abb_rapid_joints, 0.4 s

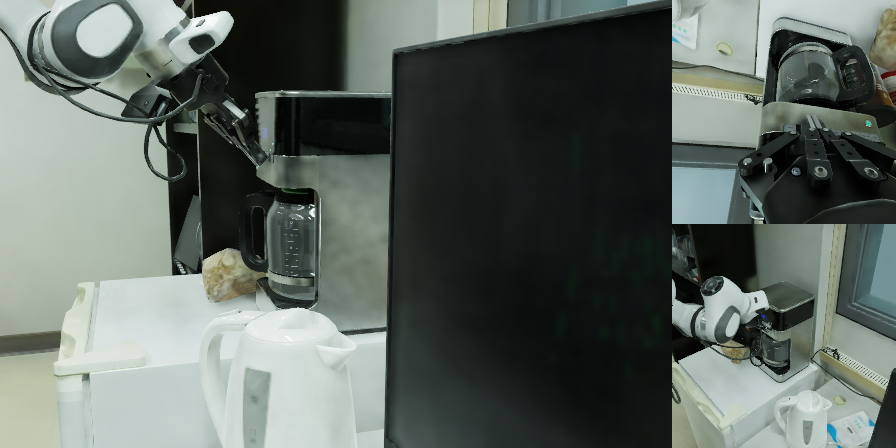R joints -1 14 2 -122 -10 176 10, 720 30 270, 65 3 -76, -4 100 0, 1. Camera 342 -878 344, 48 86 -18, 87 -49 0
MoveAbsJ [-0.9,14.5,2.2,-122.2,-9.9,176.5,10.5], vmax, fine, tool0;
g_MoveTo 0.5;

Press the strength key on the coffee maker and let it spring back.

MoveAbsJ [-2.2,15.2,3.2,-121.2,-9.6,175.6,9.3], vmax, fine, tool0;
g_MoveTo 0.3;
